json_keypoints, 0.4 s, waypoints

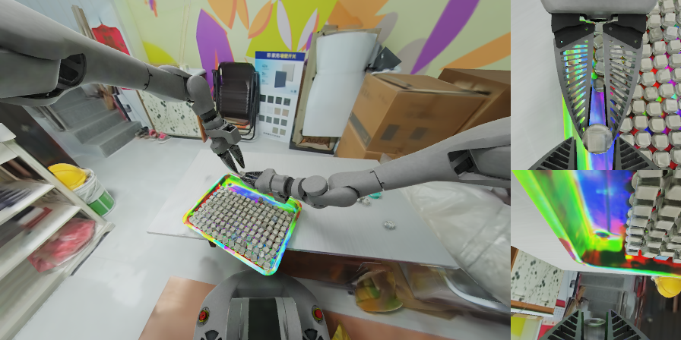R 566 68 151, 61 69 -38, -79 58 -20, 19. L 573 89 197, -4 -35 -94, -79 58 -19, 32. Base. Camera 51 25 646, 75 -1 -66, -1 -100 0
{"right": {"points": [492.4, -15.5, 197.4, 580.9, 56.3, 155.1, 550.4, 79.0, 147.4]}, "left": {"points": [577.7, 131.7, 308.8, 552.9, 104.6, 191.6, 593.8, 74.3, 201.5]}, "base": [0.0, 0.0, 0.000]}

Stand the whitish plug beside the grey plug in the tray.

{"right": {"points": [492.4, -15.6, 197.1, 578.2, 58.4, 154.4, 553.1, 76.9, 148.1]}, "left": {"points": [575.6, 124.9, 296.4, 549.7, 97.8, 179.3, 592.2, 67.4, 189.0]}}
